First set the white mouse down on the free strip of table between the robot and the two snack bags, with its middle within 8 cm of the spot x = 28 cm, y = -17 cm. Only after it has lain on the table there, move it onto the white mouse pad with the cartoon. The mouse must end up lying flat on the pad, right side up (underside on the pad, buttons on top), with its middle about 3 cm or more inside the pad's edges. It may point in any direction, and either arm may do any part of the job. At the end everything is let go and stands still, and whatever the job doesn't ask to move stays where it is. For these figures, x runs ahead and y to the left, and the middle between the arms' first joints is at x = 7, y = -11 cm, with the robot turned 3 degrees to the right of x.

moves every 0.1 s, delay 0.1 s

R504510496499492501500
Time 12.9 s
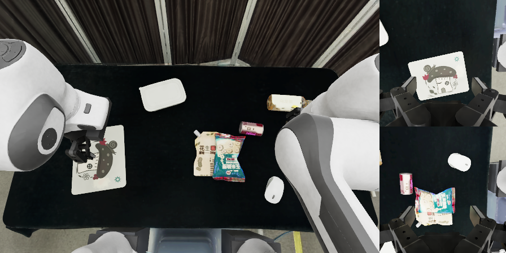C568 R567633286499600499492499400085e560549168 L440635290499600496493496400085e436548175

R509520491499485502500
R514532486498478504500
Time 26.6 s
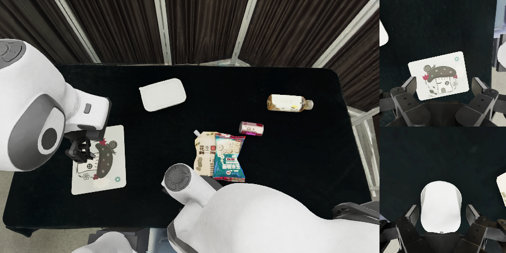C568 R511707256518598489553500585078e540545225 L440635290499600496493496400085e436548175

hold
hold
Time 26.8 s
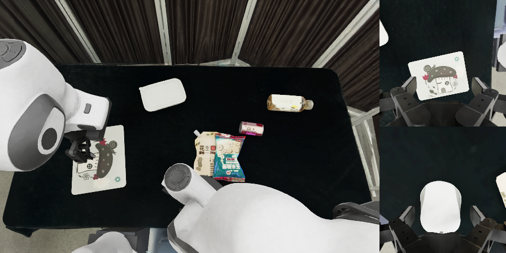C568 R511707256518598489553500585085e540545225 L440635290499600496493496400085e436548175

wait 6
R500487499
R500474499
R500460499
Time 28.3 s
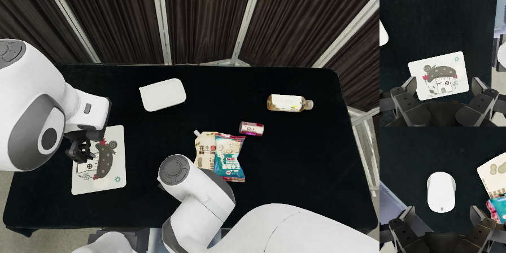C568 R510688257517598488556500583085e559540211 L440635290499600496493496400085e436548175

R534457525504517502500 L523513498500504500500
R539463527504517501500 L535520496501507500500
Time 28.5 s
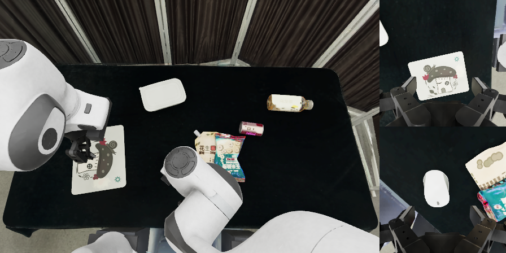C568 R513682260515598488562500578085e565540206 L441636290499600496493496400085e436548175

R542467527504517500500 L543526494501507499500
R544469527505517500500 L546529491501507499500
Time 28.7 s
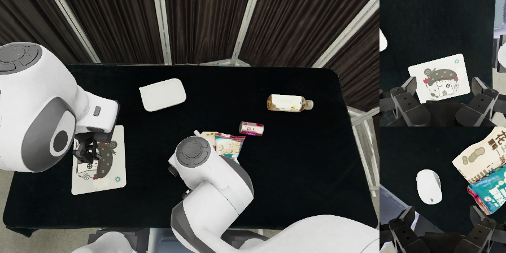C568 R517677264512599488569500572085e570540202 L445638290498600496488495401085e435548176

R544470526505517500500 L546529490501506499500
R545469525505517500500 L545529489502506499500
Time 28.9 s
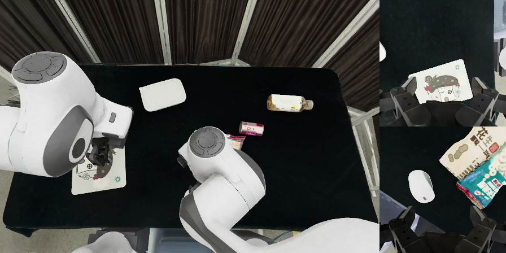C568 R522674268510599489575500566085e573541198 L452642289498600496484495401085e435547177

R546469524504517500500 L545529488502505499500
R546468523504517500500 L544529487502505499500
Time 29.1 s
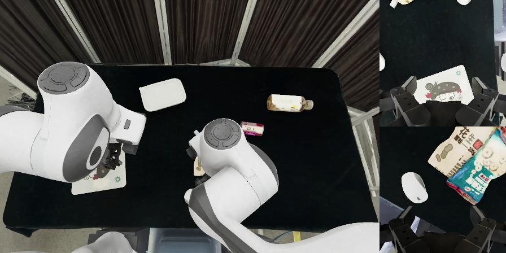C568 R527670272508599490581499559085e576542195 L458645287498600496480496402085e434547178

R547468522504517500500 L543529485502505499500
R548469520505517499500 L542529484501505498500
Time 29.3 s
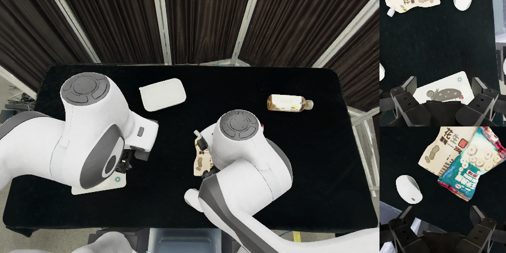C568 R532666276506599491586500551085e578543191 L465649286498600497476496403085e434546179

R549469518504517499500 L542529483501505498500
R550470515504517499500 L541529482501505498500
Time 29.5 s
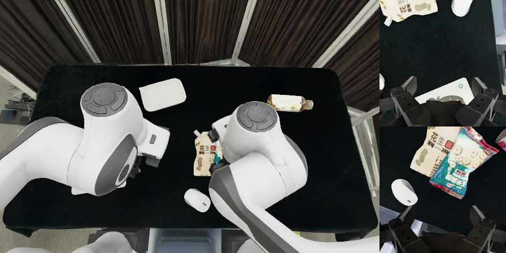C568 R537663279504600492590500544085e579544188 L471653283498600497472497404085e434546181

R551470513504518499500 L541529481501505499500
R552470511504518499500 L540529479501505499500
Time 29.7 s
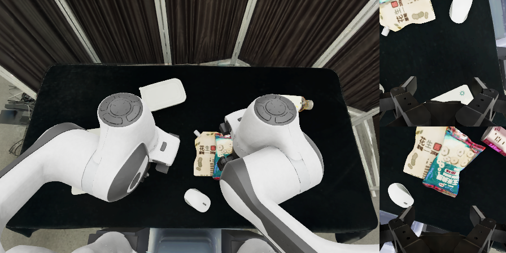C568 R543659282503600493594500535085e580545185 L476657281499600497468497405085e434545183

R552470509504518499500 L539529478502505499500
R553470507504517499500 L538530477502505499500
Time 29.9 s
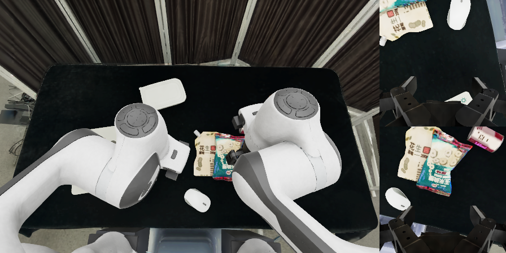C568 R549656284501600495596500527085e580546181 L482661278499600497465497406085e434544185

R553470506504517499500 L537531476501505499500
R554471504503517499500 L536532475501505499500
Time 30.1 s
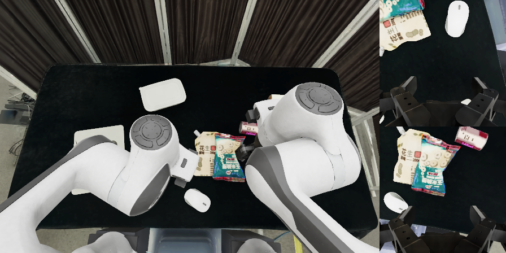C568 R555652286500600497598501518085e580547178 L488664275499600498461498408085e435543187

R554471502503518499500 L535533475501505499500
R541478499502513498500 L533534475501505499500
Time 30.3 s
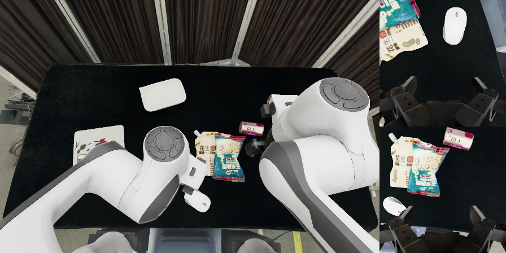C568 R562648287499600499600502509085e580548175 L493669272499600499458498409085e436542190

R529485497501508498500 L532536474500505499500
R517492495500503497500 L530537474500505498500
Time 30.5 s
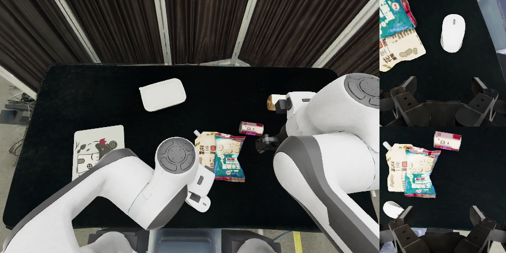C568 R567645288498600500600502502085e580549173 L498673268498600500454499411085e438542194

R512495494500501497500 L528537475500505498500
R512496494499501497500 L520529481500503499500
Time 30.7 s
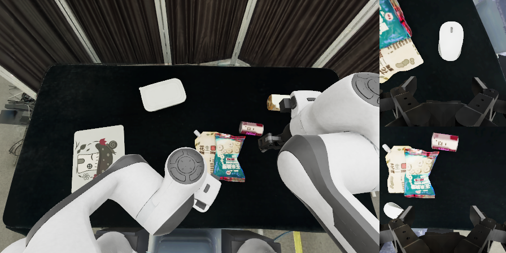C568 R567645288497600501600503501085e580549172 L502678265499600500451499413085e441541198

R512496494499500497500 L516527483
R510496495 L514524486500501499500
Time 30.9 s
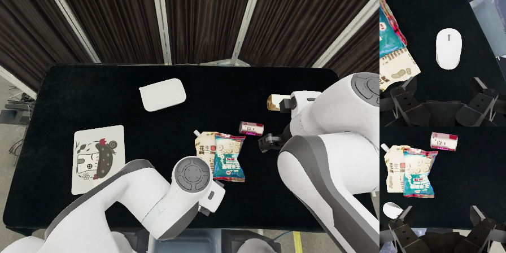C568 R568645287498600500600502501085e580549172 L505682262499600499448499414085e444541203

R508497497 L513522488
R504498498 L511520489
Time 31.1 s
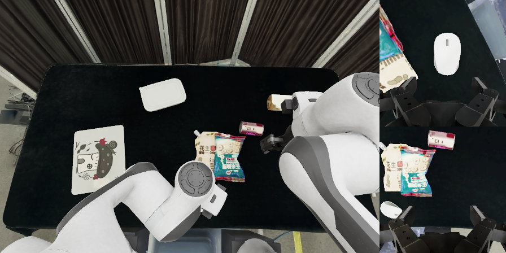C568 R570644287500600500600500501085e580549171 L507685260500600499448499415085e446541206

R502499499 L509518491
L508516494
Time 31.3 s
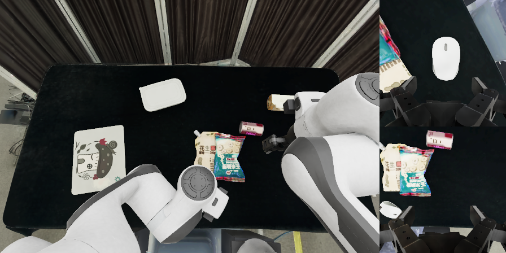C568 R570644286500600500600500500085e580550171 L508688258500600499447499415085e448541209

L506513496
L506512497
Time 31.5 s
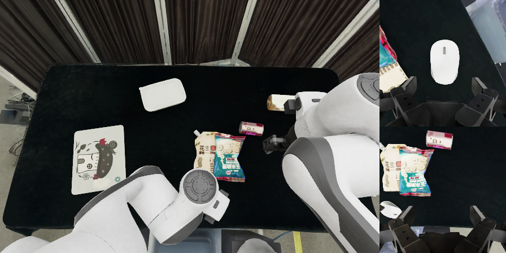C568 R570643286500600500600500500085e580550170 L509690257500600499447499415085e450541211

Re505501501 L505510498
Re505501501 L506510498
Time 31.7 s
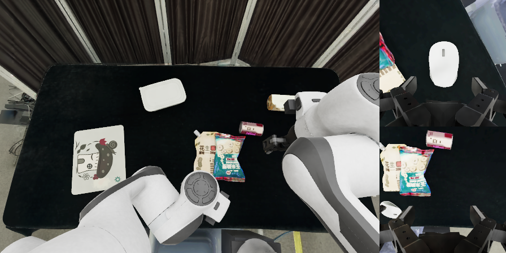C568 R571643286500600500600500500085e580550170 L510692256500600499447499415085e451541213

R499501500 L506509499
R497501500 L505506500
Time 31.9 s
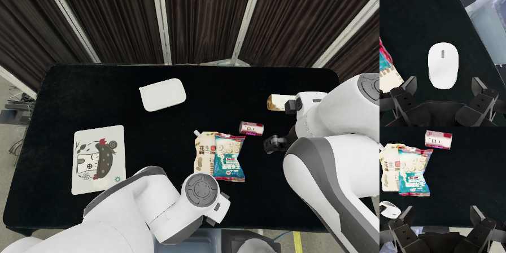C568 R571644286500600500600500500085e580550170 L510693256500600499447499415085e452542215

R496500500 L504504501
R497500500 L503502501
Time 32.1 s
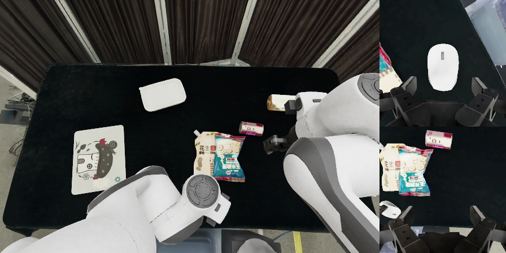C568 R571644286500600500600500501085e581550171 L510694255499600499447499415085e453542216

L503501502
L503500502
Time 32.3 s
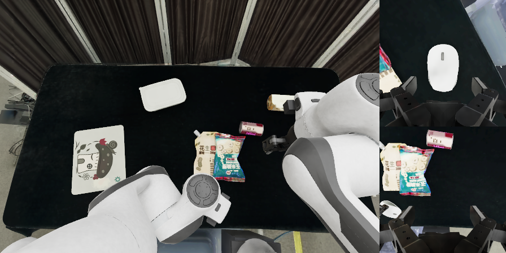C568 R570644286500600500600500501085e581550171 L510694255500600499447499415085e453542217

L502500501
hold
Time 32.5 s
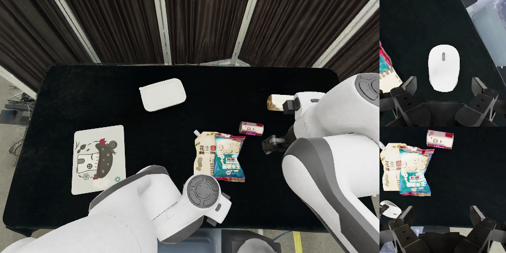C568 R570644286500600500600500501085e581550171 L511694256500600499447499415085e453542217

hold
hold
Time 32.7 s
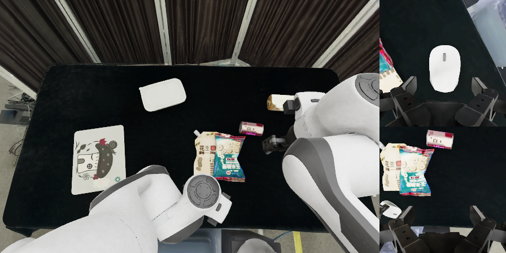C568 R570644286500600500600500501085e581550171 L511694256500600500448500415085e453542217

hold
L501510499
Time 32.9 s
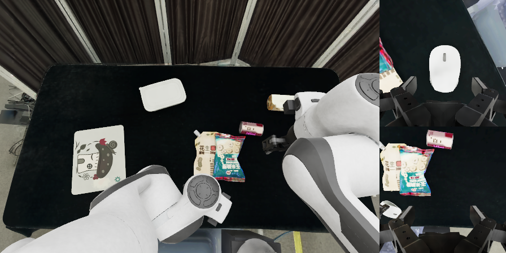C568 R570644286500600500600500501085e581550171 L511694256500600500448500415085e453542217

L502517498
L502521497
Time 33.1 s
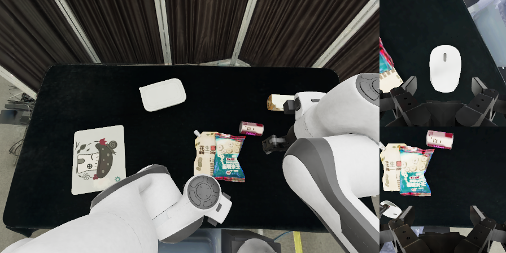C568 R570644286500600500600500501085e581550171 L511695256500600501448501415085e454542218

L501523496
L501521498
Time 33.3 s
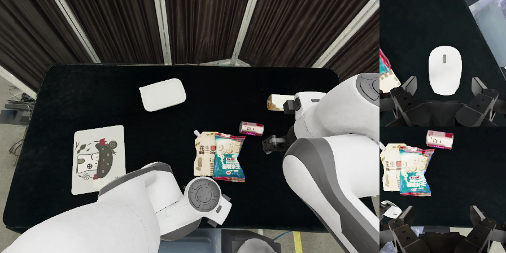C568 R570644286500600500600500501085e581550171 L511698255500600501447501415085e455543222

L501518500
L501515501
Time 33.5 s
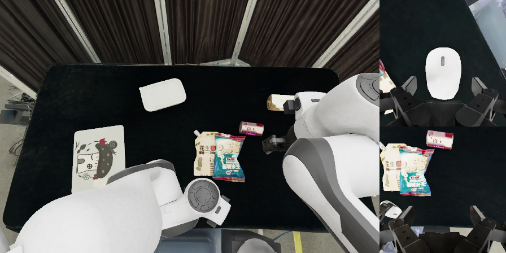C568 R570644286500600500600500501085e581550171 L511701255500600501447500415085e457545228

L502513500
L502511500
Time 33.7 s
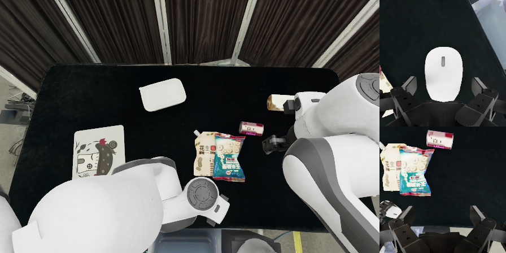C568 R570644286500600500600500501085e581550171 L511703255500600500448500415085e458545231

L502511500
L502510500
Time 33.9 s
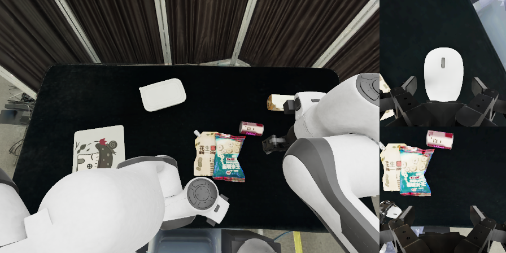C568 R570644286500600500600500501085e581550171 L511704255500600500448500415085e459546233

L501508500
L501505500
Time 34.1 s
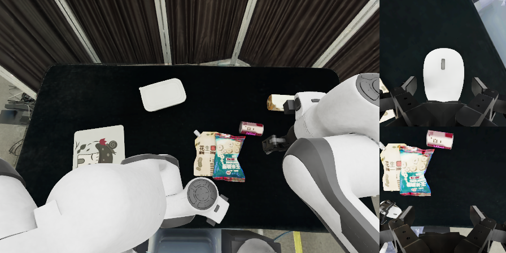C568 R570644286500600500600500501085e581550171 L511706255500600500448500415085e460547234

L501503501
hold
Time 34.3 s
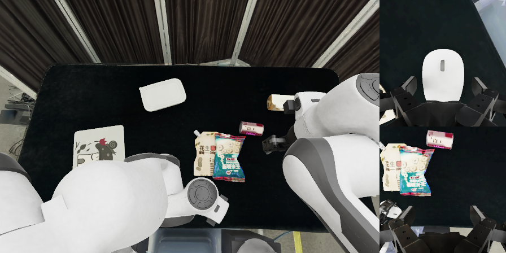C568 R570644286500600500600500501085e581550171 L512706255500600499448500415085e460548235

hold
hold
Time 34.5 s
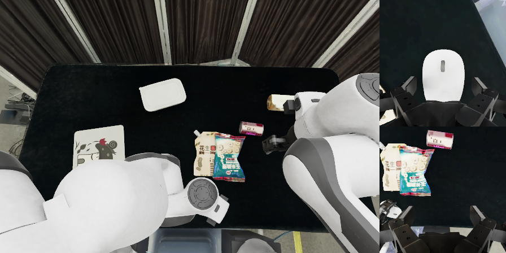C568 R570644286500600500600500501085e581550171 L512707255500600499448500415085e461548235

hold
hold
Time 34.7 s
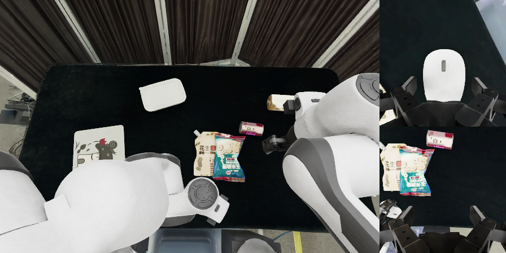C568 R570644286500600500600500501085e581550171 L512707255500600499448500415085e461548235

hold
hold
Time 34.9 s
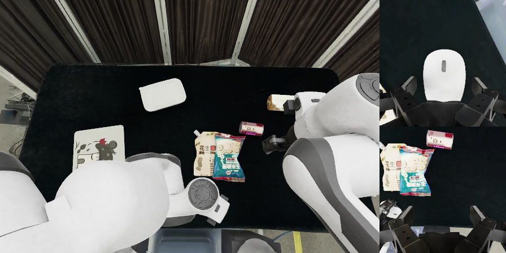C568 R570644286500600500600500501085e581550171 L512707255500600500448500415085e461548235

hold
L499500500500501500460
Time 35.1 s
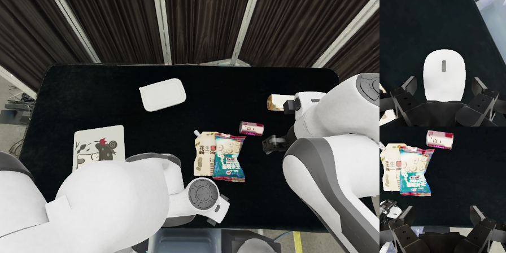C568 R570644286500600500600500501085e581550171 L512707255500600500448500415085e461548235

L499500500500501500460
L499500500500501500460
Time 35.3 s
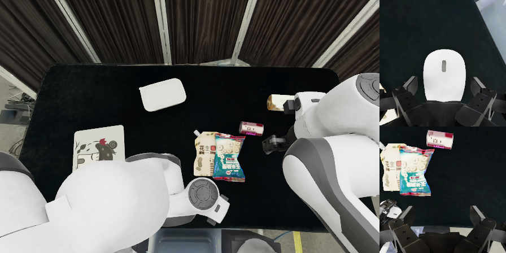C568 R570644286500600500600500501085e581550171 L512707255500600500448500415077e461548235

L499500500500500500460
L499500500500500500460
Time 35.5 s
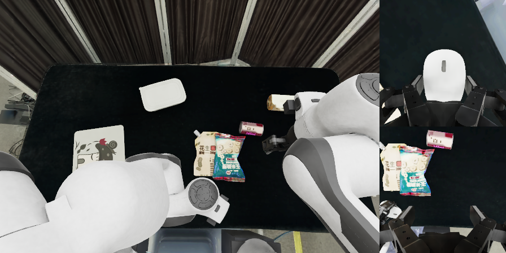C568 R570644286500600500600500501085e581550171 L512707255500600500448500415061e461548235

L499500500500500500460
L499500500500500500460
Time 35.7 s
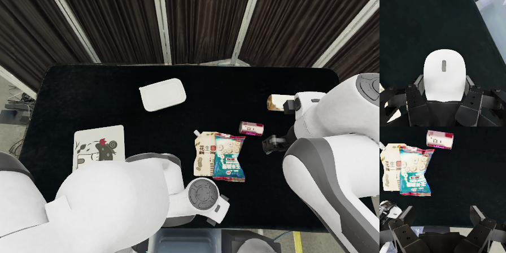C568 R570644286500600500600500501085e581550171 L512707255500600500448500415058e461548235

L499500500500500500460
hold
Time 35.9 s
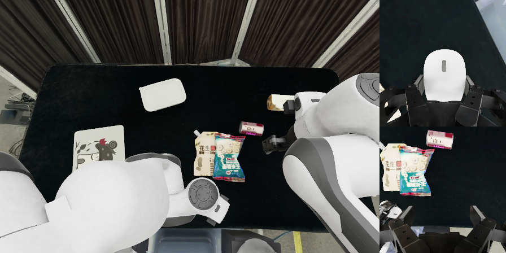C568 R570644286500600500600500501085e581550171 L512707255500600500448500415058e461548235

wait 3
L499488500
L499476500
L496462503
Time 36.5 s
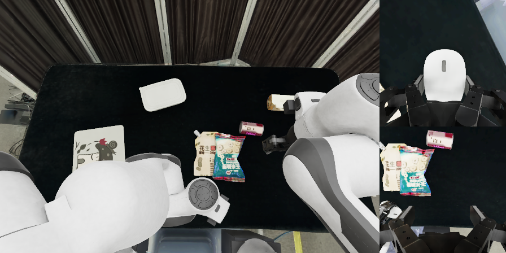C568 R570644286500600500600500501085e581550171 L513706255501600499448500414058e461547235

L489451507502502502490
L477448514503503503490
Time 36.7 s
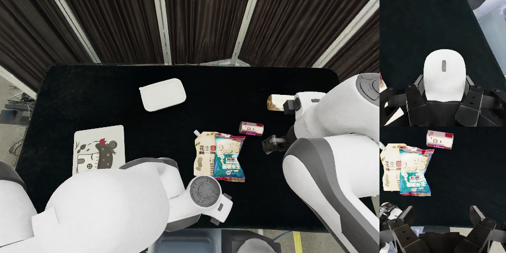C568 R570644286500600500600500501085e581550171 L515702254502600497450498414058e458546231

L469448518504503503490
L461457523504503502490
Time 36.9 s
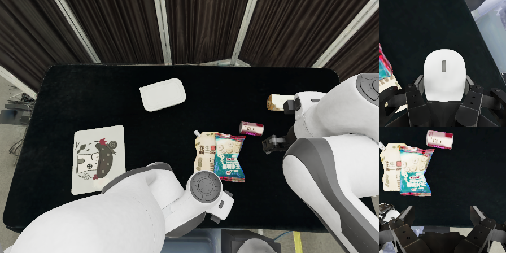C568 R570644286500600500600500501085e581550171 L512694257501600497449498414058e454542219

L457465524503503501490
L454476525502503501490
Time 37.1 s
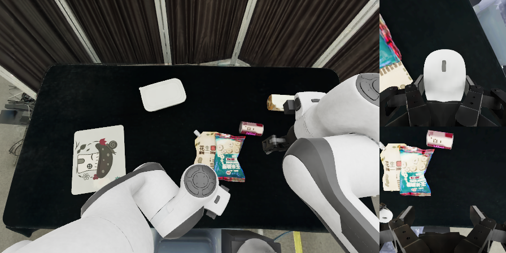C568 R570644286500600500600500501085e581550171 L507689262501600499449500414058e450541212

L454484524
L454490523
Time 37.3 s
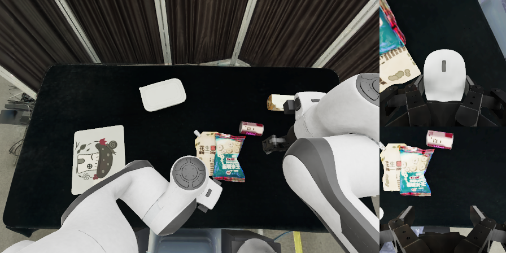C568 R570644286500600500600500501085e581550171 L503687265501600500449501414058e448541209

L454493522
L454495522
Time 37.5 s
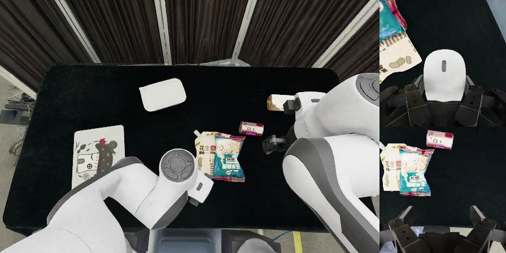C568 R570644286500600500600500501085e581550171 L497687269501600501449501414058e446541207

L454495522
L453495521
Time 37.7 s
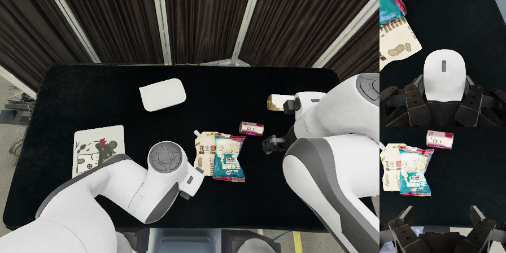C568 R570644286500600500600500501085e581550171 L491687273501600500449501414058e445540208

L452495521500503501490
L452495519500503501490
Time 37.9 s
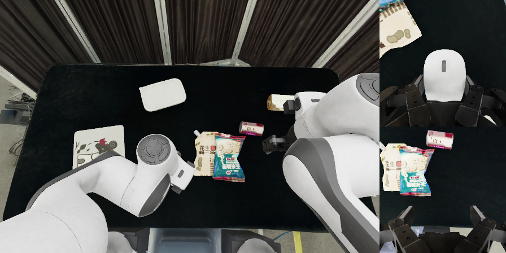C568 R570644286500600500600500501085e581550171 L485687277501600500449500414058e445540208

L451495519500503501490
L451494517500503501490
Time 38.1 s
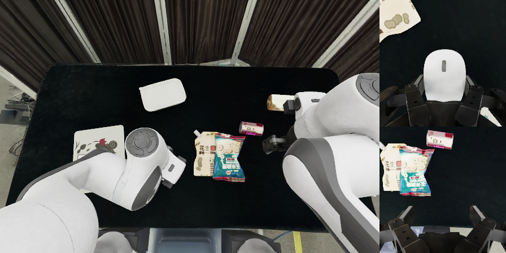C568 R570644286500600500600500501085e581550171 L478687281501600500450500414058e444540209

L451494516500503501490
L451495515500503501490
